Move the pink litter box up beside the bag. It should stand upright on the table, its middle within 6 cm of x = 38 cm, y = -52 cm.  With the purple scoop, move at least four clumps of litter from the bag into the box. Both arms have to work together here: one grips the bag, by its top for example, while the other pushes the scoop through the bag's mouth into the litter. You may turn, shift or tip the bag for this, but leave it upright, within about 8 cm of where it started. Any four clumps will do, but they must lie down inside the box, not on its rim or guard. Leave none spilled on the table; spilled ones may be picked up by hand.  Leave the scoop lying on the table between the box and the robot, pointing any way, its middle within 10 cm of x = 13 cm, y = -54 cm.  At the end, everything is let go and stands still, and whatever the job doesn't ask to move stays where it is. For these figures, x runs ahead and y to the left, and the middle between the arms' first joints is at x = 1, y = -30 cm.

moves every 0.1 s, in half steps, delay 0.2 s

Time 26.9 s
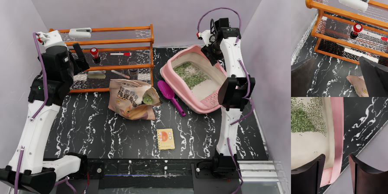C559 R591701424505592540576471558048 L426646377471536589594490534087

R484534515501494507460
R484522512501496507460
R484514509503496506464
R487510506501496504490
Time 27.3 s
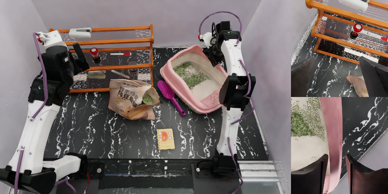C559 R592706426502592539577473558024 L426646377471536589594490534087

R487510506501496504490
R487510506501496504490
R506508497501496501490
R525504488501496499490
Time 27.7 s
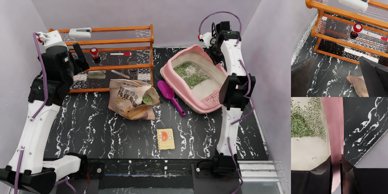C559 R592706427502592540577473558011 L426646377471536589594490534087

R548502470500496497490
R567500455497496494490
R573500450495496494490
R588502436490498495490
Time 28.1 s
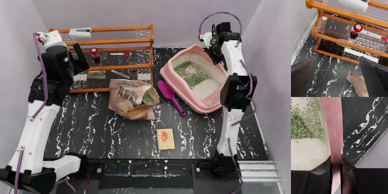C559 R592706427501590543576471558011 L426646377471536589594490534087

R585502430489500497490
R568502432489500497490
R561502431486500496490
R551502434486502496490
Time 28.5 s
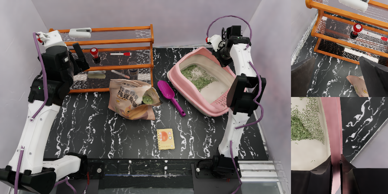C559 R602706423500589545574470559011 L426646377471536589594490534087

R544502436486502496490
R541502435485502498490
R534502442485502498490
R530502443486504499491
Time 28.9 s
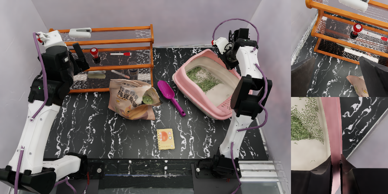C559 R608706419501589546574469560011 L426646377471536589594490534087

R527502443484504501491
R527502443484506501491
R518504448486504502491
R506506454484502503491
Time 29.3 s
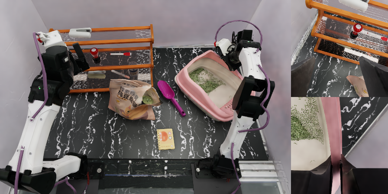C559 R611706417501589546573468560011 L426646377471536589594490534087

R499508457486502505491
R498508459486502505491
R499508457486502505491
R499508457486502505491
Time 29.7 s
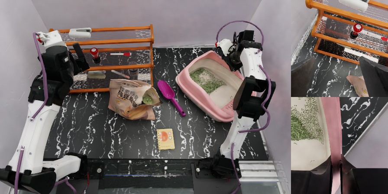C559 R612706417501589546573468560011 L426646377471536589594490534087

R499508457486502505491
R499508457486502505491
R499508457486502505491
R499508460486502505491
R497506464486502505491
R496506469487502504491
R496506474489502502491
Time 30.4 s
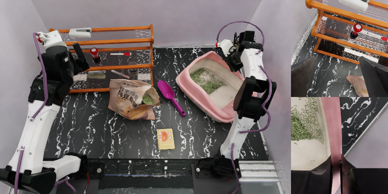C559 R612706416501589546573469560011 L426646377471536589594490534087

R495506477490502504491
R494506481491500502490
R494506484491500502490
R495504488493500501490
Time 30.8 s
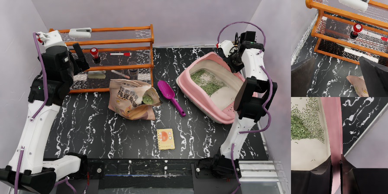C559 R612706414500590544574470561011 L426646377471536589594490534087

R495504491
R496504496
R496504498
R497504500
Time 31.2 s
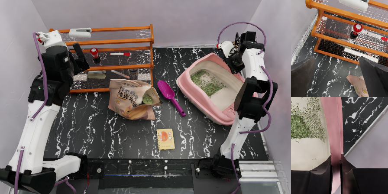C559 R612706412500591542574472561011 L426646377471536589594490534087

R499504501
R497504503
R498502504
R498502504
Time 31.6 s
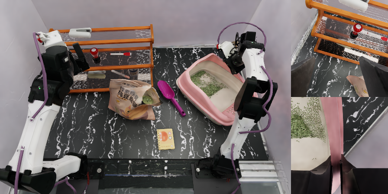C559 R612706412500591541574473561011 L426646377471536589594490534087

R500502506
R500502506
R500502506
R501502507
